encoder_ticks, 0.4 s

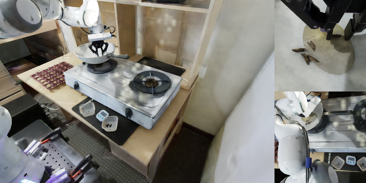R joints 35 48 -18 -68 15 113 -40, 696 291 164, -1 0 -100, 82 -57 -1, 29. Camera 101 -466 624, 61 44 -65, 58 -81 -1
2442,2589,1838,1273,2218,3338,1588,29

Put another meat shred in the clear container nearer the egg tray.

2443,2597,1837,1286,2216,3337,1593,28
